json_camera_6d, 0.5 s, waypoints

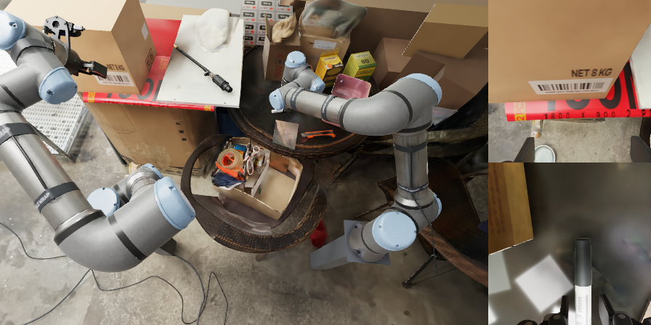R 200 -270 1321, -2 45 89, 16 88 -44, 33. L -488 -283 846, 1 -4 100, 99 10 -1, 88. Camera 1081, 2 -44 -90
{"right": {"position": [0.200, -0.270, 1.321], "rotation": [0.987, -0.135, 0.090, 0.161, 0.882, -0.443], "gripper": 0.033}, "left": {"position": [-0.488, -0.283, 0.846], "rotation": [0.100, -0.994, -0.040, 0.995, 0.101, -0.008], "gripper": 0.088}}

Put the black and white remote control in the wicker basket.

{"right": {"position": [0.201, -0.286, 1.291], "rotation": [0.987, -0.134, 0.090, 0.160, 0.882, -0.443], "gripper": 0.034}, "left": {"position": [-0.488, -0.283, 0.846], "rotation": [0.100, -0.994, -0.040, 0.995, 0.101, -0.008], "gripper": 0.088}}
